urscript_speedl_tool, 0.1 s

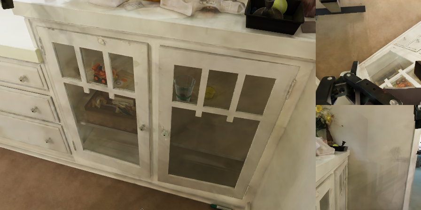R -331 220 560, -18 98 1, -63 -12 77, 88. Camera 404, 0 69 73, 100 0 0

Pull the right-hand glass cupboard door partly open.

speedl(in_tool([-0.117, -0.049, 0.076, 0.20, -0.09, -0.12]), a=5)
rq_move(0)
